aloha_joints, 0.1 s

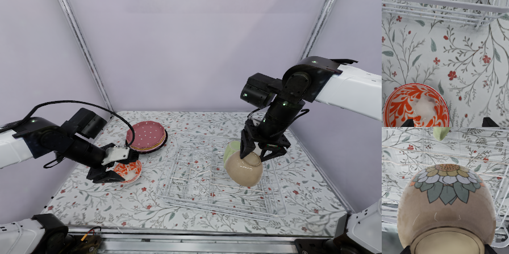R joints 46 93 97 -88 -10 48, 186 -164 233, -5 20 -98, -3 -98 -20, 60. L joints -26 63 51 -57 19 58, 186 248 153, 17 -44 -88, -99 -8 -15, 59. Camera -93 8 579, 77 2 -64, 2 -100 -1
[-0.462, 1.102, 0.886, -0.994, 0.332, 1.005, 0.63, 0.800, 1.620, 1.700, -1.541, -0.183, 0.830, 0.64]

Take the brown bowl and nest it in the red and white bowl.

[-0.423, 1.091, 0.884, -0.862, 0.566, 0.951, 0.64, 0.728, 1.537, 1.729, -1.396, -0.402, 0.806, 0.20]
